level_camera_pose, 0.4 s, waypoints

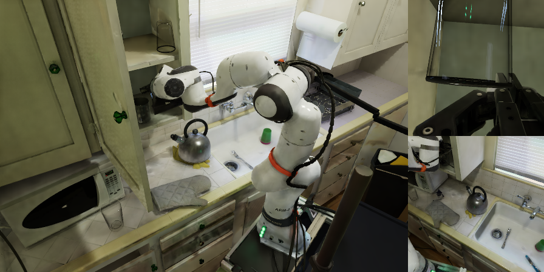R -250 605 1165, -43 41 80, -86 7 -50, 8. Camera 1105, 0 61 79, 100 0 0
R437651541457541580414507450008

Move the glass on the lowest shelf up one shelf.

R458645508457541581413508450000
